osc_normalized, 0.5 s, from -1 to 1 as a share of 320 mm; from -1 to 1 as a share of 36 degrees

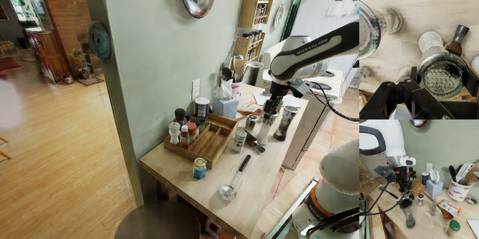R 349 -198 175, 1 -1 -100, -13 99 -1, 65. Camera 37 566 629, 66 -49 -57, -59 -81 0

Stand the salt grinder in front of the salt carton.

[0.034, 0.011, 0.297, 0.000, 0.000, 0.000, 0.42]
